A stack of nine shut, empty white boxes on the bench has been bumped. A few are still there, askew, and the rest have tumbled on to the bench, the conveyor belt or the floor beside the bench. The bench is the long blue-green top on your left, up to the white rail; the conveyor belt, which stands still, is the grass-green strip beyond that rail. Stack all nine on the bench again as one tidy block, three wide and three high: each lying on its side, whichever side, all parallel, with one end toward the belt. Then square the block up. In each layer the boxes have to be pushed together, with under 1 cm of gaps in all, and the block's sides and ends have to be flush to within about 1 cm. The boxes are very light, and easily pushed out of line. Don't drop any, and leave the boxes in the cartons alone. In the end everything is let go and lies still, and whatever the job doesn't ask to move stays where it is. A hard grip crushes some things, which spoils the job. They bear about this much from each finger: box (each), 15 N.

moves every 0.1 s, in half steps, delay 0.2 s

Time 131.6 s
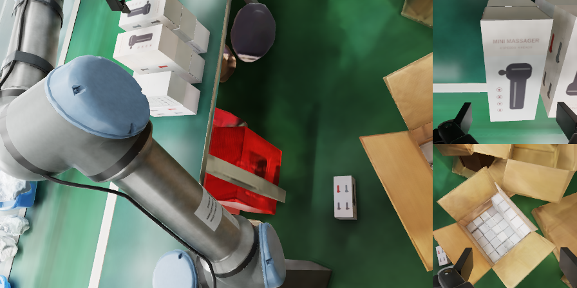C555 R548612273518589543593499463088 L344650415464593505485499401087

hold
L539516503498506498500
L634558510493520495500
L758610503486538488500
L703590500489530491500
L737602474485534490500
L765616444481540490500
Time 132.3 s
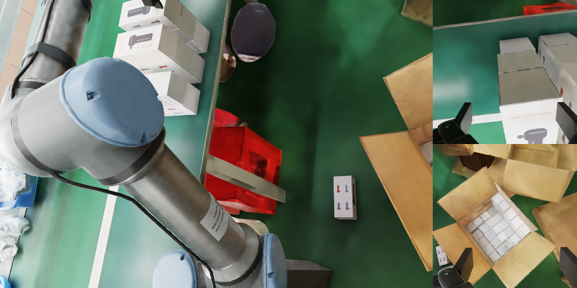C555 R548612273518589543593499463088 L372661416469595505471496404087

L731602446483534492500
L674580439485528496500
L619556451490518497500
L600546458492516497500
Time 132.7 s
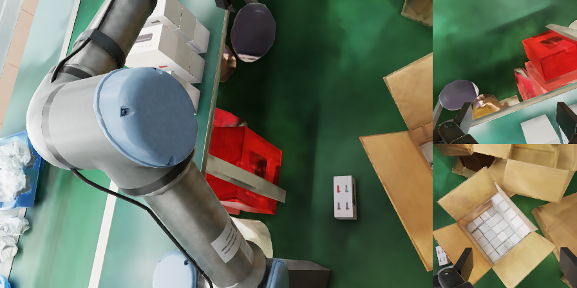C555 R548612273518589543593499463088 L413678408474597502451489413087

L523514489
L502506498
hold
hold
